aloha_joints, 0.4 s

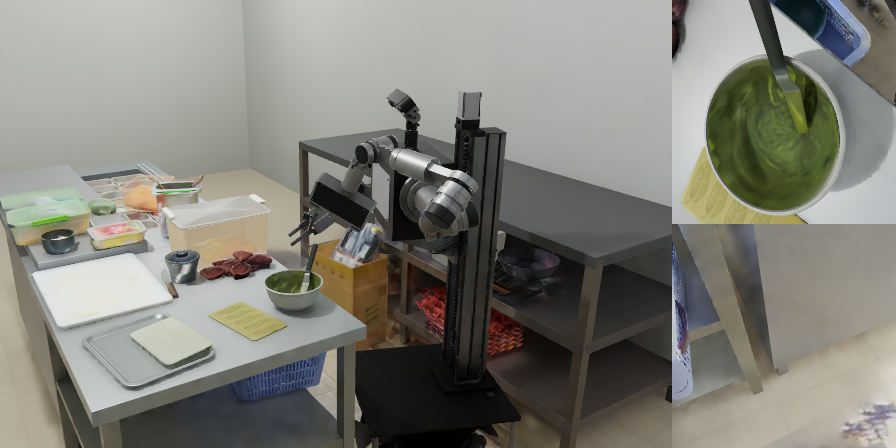R joints 66 -70 -68 -138 28 64 3, 408 -404 -56, 81 -1 -59, -3 -100 -2, 92. L joints -76 32 37 -130 -141 61 62, 381 249 206, 21 -51 -84, -80 40 -44, 92. Torso joints 444. Base. Camera 651 1905 846, -16 -93 -34, -98 17 0
[-1.325, 0.557, 0.647, -2.267, -2.462, 1.057, 1.082, 1.00, 1.147, -1.230, -1.191, -2.410, 0.483, 1.112, 0.056, 1.00, 0.444, 0.000, 0.000, 0.000]

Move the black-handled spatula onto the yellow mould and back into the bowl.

[-1.087, 0.861, 0.610, -1.958, -2.587, 1.146, 1.117, 1.00, 1.147, -1.230, -1.191, -2.410, 0.483, 1.112, 0.056, 1.00, 0.444, 0.000, 0.000, 0.001]
